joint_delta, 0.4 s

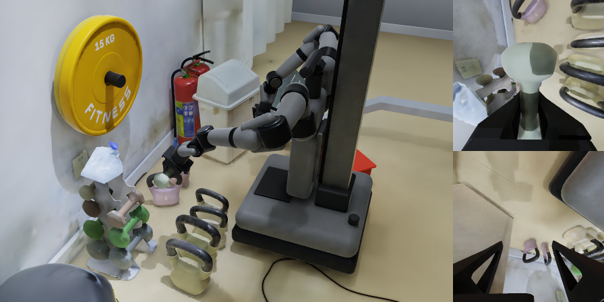R joints -95 76 -118 -113 -101 -31 2, 268 -282 272, 23 13 -96, -49 87 0, 89. L joints -75 89 -83 -123 1 22 -33, 412 316 382, 51 0 -86, -86 1 -51, 26. Camera -276 1480 1393, 31 -77 -56, -93 -37 0

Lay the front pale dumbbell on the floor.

R500500500500500500500501 L465392489401538694452474
